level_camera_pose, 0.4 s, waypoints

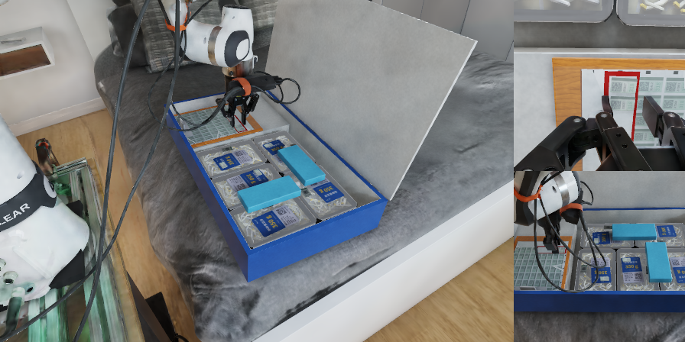R -124 576 919, -13 99 -2, -89 -13 -44, 36. Camera 682, -7 65 76, 99 11 0
R469644480487599498411487456036

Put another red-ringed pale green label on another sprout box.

R469646480487599499411488456036
